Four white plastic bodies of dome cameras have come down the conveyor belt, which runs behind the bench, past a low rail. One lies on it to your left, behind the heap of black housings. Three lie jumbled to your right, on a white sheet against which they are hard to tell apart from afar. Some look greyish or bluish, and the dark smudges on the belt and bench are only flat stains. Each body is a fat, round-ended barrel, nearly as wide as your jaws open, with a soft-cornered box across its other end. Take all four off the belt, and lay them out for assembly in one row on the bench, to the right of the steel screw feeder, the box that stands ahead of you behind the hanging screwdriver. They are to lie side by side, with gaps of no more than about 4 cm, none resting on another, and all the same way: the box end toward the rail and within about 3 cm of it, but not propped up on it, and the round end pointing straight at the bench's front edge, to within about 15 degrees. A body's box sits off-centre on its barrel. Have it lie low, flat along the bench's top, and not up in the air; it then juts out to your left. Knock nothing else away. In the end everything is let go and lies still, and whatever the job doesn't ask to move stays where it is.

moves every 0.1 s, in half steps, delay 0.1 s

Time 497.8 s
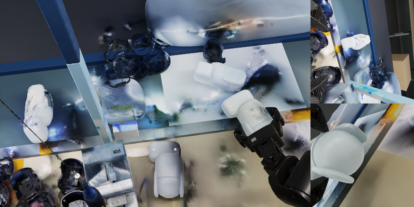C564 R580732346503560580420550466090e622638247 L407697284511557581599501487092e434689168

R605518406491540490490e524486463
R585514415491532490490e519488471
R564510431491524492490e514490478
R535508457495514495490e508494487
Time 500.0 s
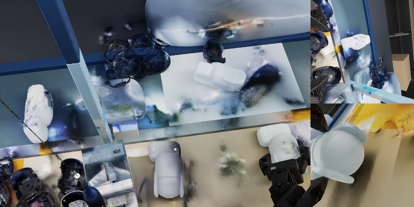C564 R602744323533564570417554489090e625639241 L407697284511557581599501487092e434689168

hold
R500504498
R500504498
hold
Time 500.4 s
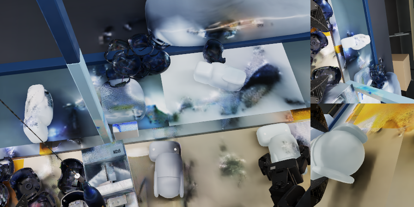C564 R602744324532564570417554489092e625639241 L407697284511557581599501487092e434689168

R492488485
R486476471
R481458456
R475444451
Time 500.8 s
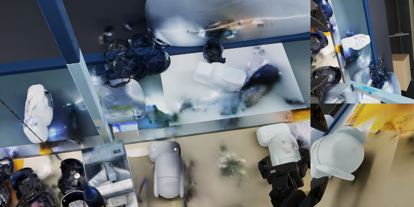C564 R601741320532564570417555489092e626637239 L407697284511557581599501487092e434689168

R487432482
R499426516
R514422553
R520432566
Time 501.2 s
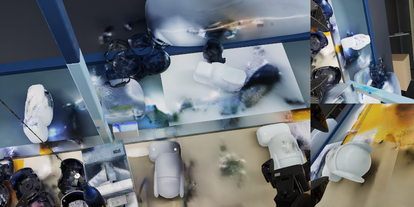C564 R600729317532564569417555488092e630631235 L407697284511557581599501487092e434689168

R515456547
R509478520
hold
hold
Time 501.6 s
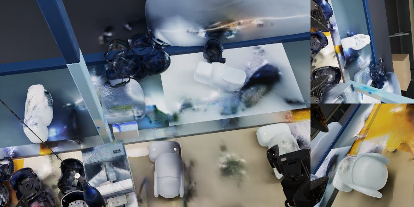C564 R602722324532564570417554489092e630629235 L407697284511557581599501487092e434689168

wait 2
R492504509500498500500e497504508
R474520532500490500500e486514526
R447540564500476500500e472524550
R423552589499464496500e456530572
R408556607499456492500e441530588
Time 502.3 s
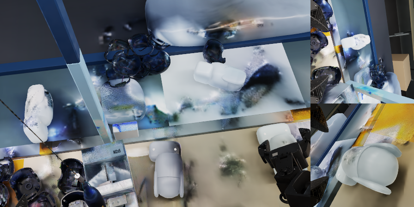C564 R594728332523564573419554479092e626632242 L407697284511557581599501487092e434689168

R394552616498450486500e425526597
R395542621498446477500e411516599
R399526623499444471500e403506596
R414506620502448466500e399494585
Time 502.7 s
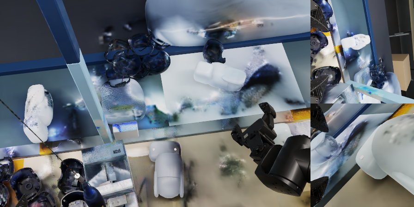C564 R572738355502565576439561450092e611636260 L407697284511557581599501487092e434689168

R429486612502454462500e403488571
R445472599504462464500e414484557
R463468579505474472500e433484540
R480476549503484482500e458490523
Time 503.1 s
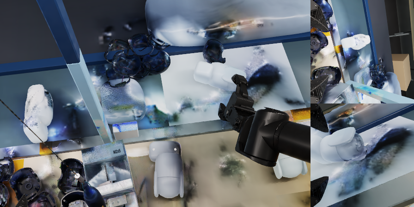C564 R558736375494565576472572436092e594634273 L407697284511557581599501487092e434689168

R492488523501494492500e480496509
R501498506
hold
hold
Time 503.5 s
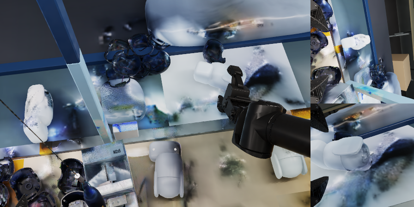C564 R557733380494564576479574436092e589633275 L407697284511557581599501487092e434689168

hold
R498508510
R499516518
R498520522
R498522522
R498520522
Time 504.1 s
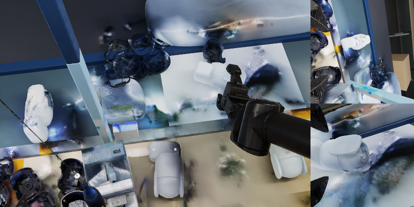C564 R557737383494565576479574436092e586636276 L407697284511557581599501487092e434689168

R499520520
R498520522
R496520524
R498520522
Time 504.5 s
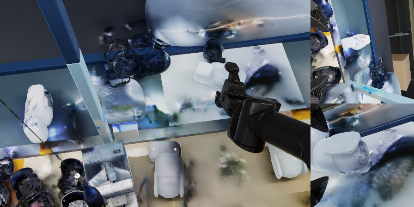C564 R556740388494565576479574436092e580642276 L407697284511557581599501487092e434689168

R500520522
R500520522
R498512512
R500504502
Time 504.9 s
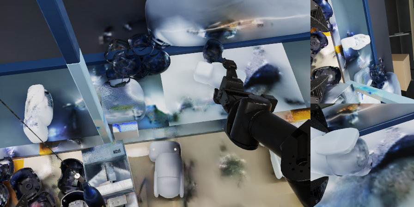C564 R556744392494565576480574436092e572648276 L407697284511557581599501487092e434689168

hold
hold
R502498502500502500460
R502498502500502500460
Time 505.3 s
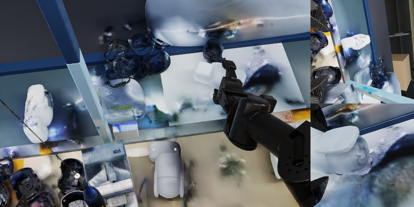C564 R556744392495565576479574436090e571648275 L407697284511557581599501487092e434689168

R500500500500500500460
R498500500500500500460
R498500500500500500460
R498502500500500500460
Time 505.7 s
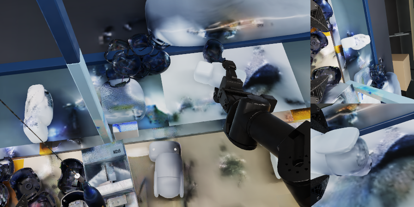C564 R556744392495565576479574436086e571648275 L407697284511557581599501487092e434689168

R498496498
R499492496
R496482487
R497470483
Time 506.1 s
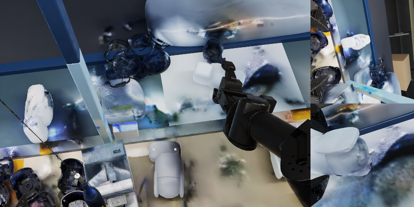C564 R555744391495565576479574435086e574646276 L407697284511557581599501487092e434689168

R491444468
R485424453
R480414448
R478412448
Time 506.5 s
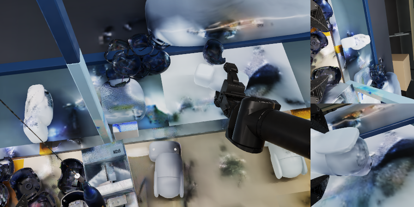C564 R554734383496565576479574436086e585635276 L407697284511557581599501487092e434689168

R480414446
R482414446
R487446469
R491476494
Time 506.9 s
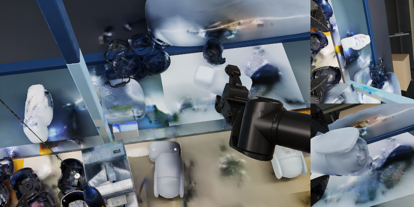C564 R551719372495565576479573435086e595623274 L407697284511557581599501487092e434689168

R499494504
R502496502
R502496502
R504496503
R502496502
R502496502
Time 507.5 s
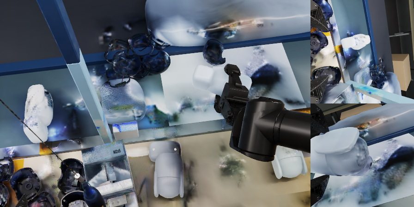C564 R551718371495565576479574436086e596622274 L407697284511557581599501487092e434689168

hold
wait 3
R496500499e498500502
R490504496499502504490e496502501
R479510491500506512490e493506503
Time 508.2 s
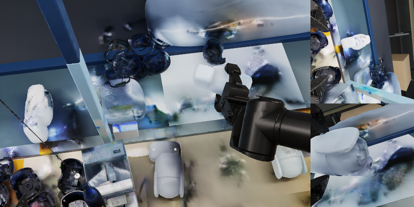C564 R551717371495565576479574436086e596622274 L407697284511557581599501487092e434689168

R468516485501512518490e491510505
R467522476499516520490e489514504
R466524472498520522490e487516504
R468524472500524524490e485518506
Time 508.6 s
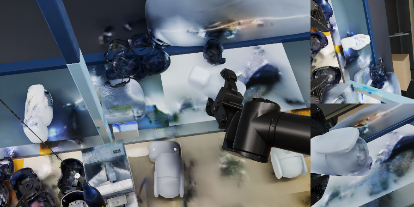C564 R546719368495563577463571440086e594623275 L407697284511557581599501487092e434689168

R471528467498530526490e483520505
R484530461496536524490e483522505
R493532456494542521490e483524505
R502534450493546517490e481526505
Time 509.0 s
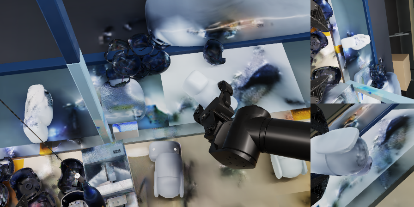C564 R542724362502563577438562451086e591627276 L407697284511557581599501487092e434689168

R514538441492550513490e481526505
R523540433488552510490e481524503
R531540424485550506490e484524501
R534536416484550499490e484524501
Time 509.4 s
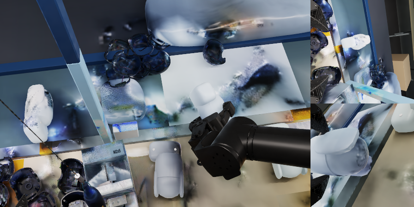C564 R546730349524569568419553475086e588632276 L407697284511557581599501487092e434689168

R533534410483548495490e482524501
R529530408481544493490e482522501
R529524409479538491490e486518500
R523518419481532491490e488516500
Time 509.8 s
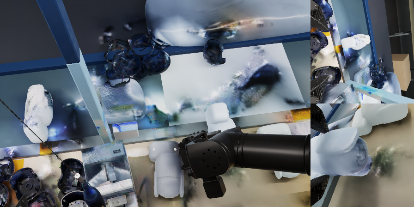C564 R554736331547575547417555496086e585636276 L407697284511557581599501487092e434689168

R517512430485526492490e490514498
R513508447487520494490e494512499
R505506466492510497490e496508499
R500504486e498504500
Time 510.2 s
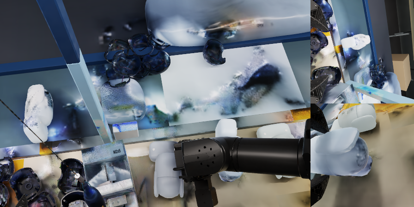C564 R557737319558576531420559505086e583638276 L407697284511557581599501487092e434689168

R499504494
R501504496
R501504496
R501504496
R501504496
R501502496
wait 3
R499512494498500500506
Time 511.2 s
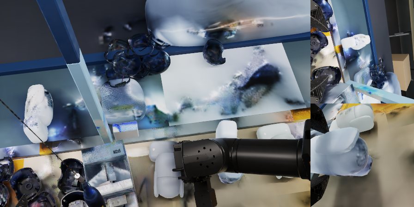C564 R557737318558576530420560505086e583638276 L407697284511557581599501487092e434689168

R500524490
R500530488
R500528490
R499524494e483498505
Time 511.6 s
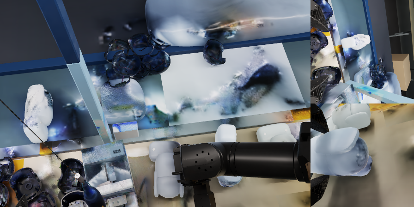C564 R557742316558576529420560505086e582640276 L407697284511557581599501487092e434689168

R498514498500500500514e485492508
R501500504502500498506
R501498504502500500505
hold
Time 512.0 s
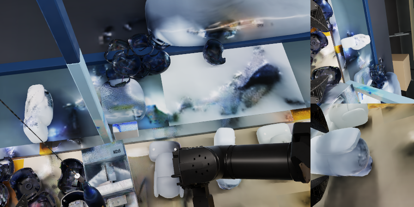C564 R557744315559576529420560505090e580640277 L407697284511557581599501487092e434689168

hold
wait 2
R489486494
R476470488
R461440477
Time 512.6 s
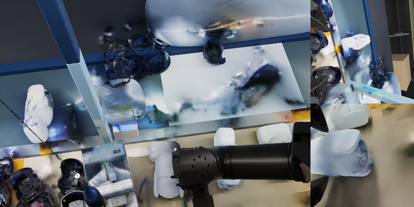C564 R556742315559575530420560505092e580638277 L407697284511557581599501487092e434689168

R454416470e491446517
R477404466e510426514
R507398469
R536402465
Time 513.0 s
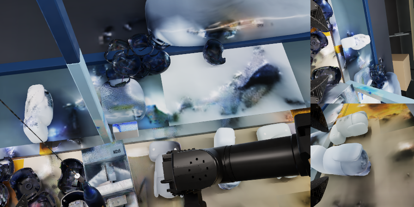C564 R551726308558576530420560505092e582629279 L407697284511557581599501487092e434689168

R544406465
R528442480e530442491
R505478495e500462502
R500496502
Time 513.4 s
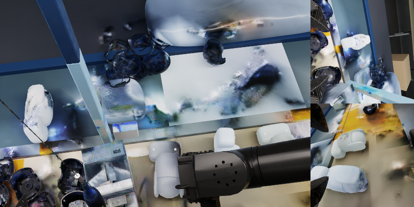C564 R557712303558576529420560505092e591619276 L407697284511557581599501487092e434689168

hold
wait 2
R500502500e500500500
R499510504499500504500e505502497
R499520508498500510500e513502494
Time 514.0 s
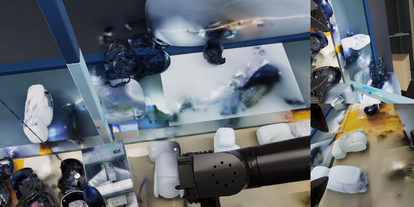C564 R557712303558576530420559505092e591617276 L407697284511557581599501487092e434689168

R500530512499502516500e522504489
R501536516499502520500e529506486
R501542518498502524500e533508483
R500546522499502528500e538508480
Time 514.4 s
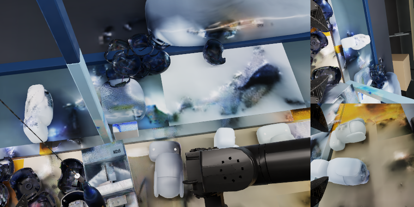C564 R555718306547583529413548504092e595618274 L407697284511557581599501487092e434689168

R500548522501502531500e540510476
R502548523501504533500e543512473
R503548521500502535500e546512469
R504546523500502535500e548512465
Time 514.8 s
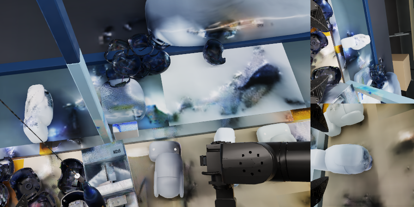C564 R554728311526592529404526505092e603620270 L407697284511557581599501487092e434689168

R507542519502502537500e547512461
R509534518502502537500e549510457
R514528512502502537500e548508455
R514524512504502537500e546508453
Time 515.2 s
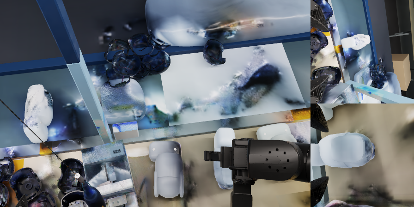C564 R553735315500595530400498505092e612622262 L407697284511557581599501487092e434689168

R519518507504502535500e543508450
R522514500502502535500e541508450
R525508496502502535500e539506450
R530502493503502531500e535504449
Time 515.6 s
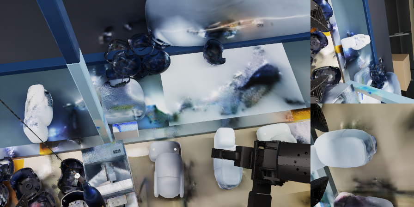C564 R554738316473591533405470505092e621623252 L407697284511557581599501487092e434689168

R530498489503502529500e532504451
R529494486503502529500e528504452
R529494482504502525500e525504456
R529492482505502521500e521502459
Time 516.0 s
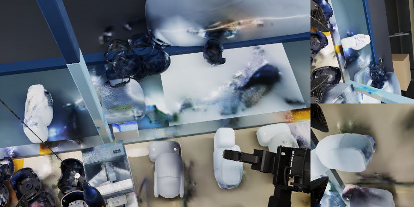C564 R558736314454581536414450504092e627624243 L407697284511557581599501487092e434689168

R526492480503502521500e518502462
R525492482501502516500e513502468
R523494485500502512500e510500473
R514494490503502509500e507500481
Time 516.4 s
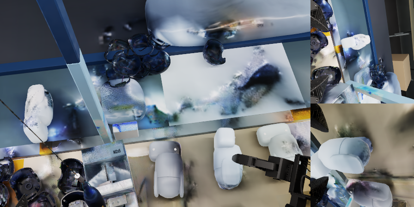C564 R562734311443573538422438503092e630624236 L407697284511557581599501487092e434689168

R511496496e504500488
R505500495e503500494
hold
hold
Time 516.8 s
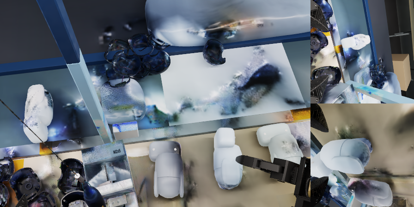C564 R564734310442571539423436503092e631624234 L407697284511557581599501487092e434689168

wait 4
R493508505
R487516508
R482522509
R483526507
R482526509
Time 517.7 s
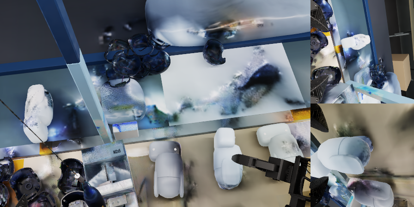C564 R561736312442571540423436503092e629625238 L407697284511557581599501487092e434689168

R489518504
R491518505
R489522508
R482524509
